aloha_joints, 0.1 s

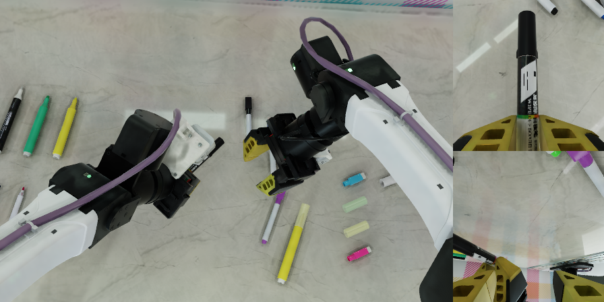R joints 23 129 109 -70 -39 86, 363 -39 98, -24 58 -78, -90 -44 -5, 42. L joints -30 102 63 -20 6 9, 361 80 68, 39 -34 -86, -65 -76 1, 15. Camera 149 3 755, 35 1 -94, 4 -100 0
[-0.519, 1.772, 1.091, -0.346, 0.103, 0.166, 0.16, 0.407, 2.248, 1.907, -1.218, -0.680, 1.501, 0.45]

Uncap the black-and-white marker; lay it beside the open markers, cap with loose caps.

[-0.445, 1.642, 1.032, -0.394, 0.315, 0.467, 0.00, 0.447, 2.332, 2.012, -1.247, -0.765, 1.575, 0.46]
